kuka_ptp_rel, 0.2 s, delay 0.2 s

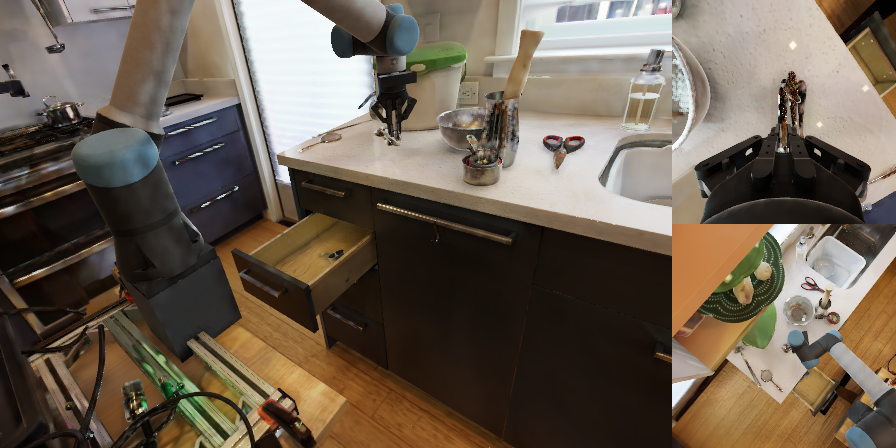R joints -197 -55 89 -124 -90 116, 678 -69 58, 0 0 -100, -73 69 0, 9. Camera -165 -643 369, 60 62 -51, 65 -74 -13

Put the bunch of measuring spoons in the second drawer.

PTP_REL {A1 -0.03, A2 -0.50, A3 0.80, A4 -0.31, A5 0.00, A6 -0.19}
GRIP(0.1)
